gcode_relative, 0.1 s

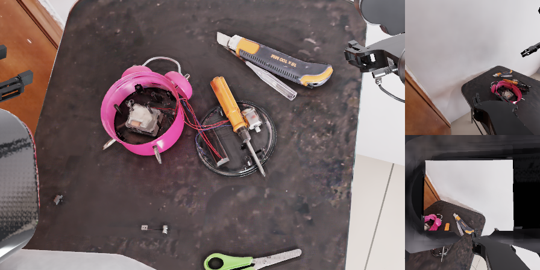R 403 -243 156, 63 25 -74, 34 -94 -3, 57. L 388 243 153, 65 -50 -56, -64 -76 -6, 52. Camera 1 -200 847, 37 22 -90, 8 -98 -20

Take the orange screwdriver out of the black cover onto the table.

T1 G91 G1 X-3.9 Y11.9 Z-5.0 A-0.5 B1.8 C0.6 S52.1
T2 G91 G1 X-5.2 Y-11.5 Z-3.9 A0.8 B-0.7 C-3.8 S45.2
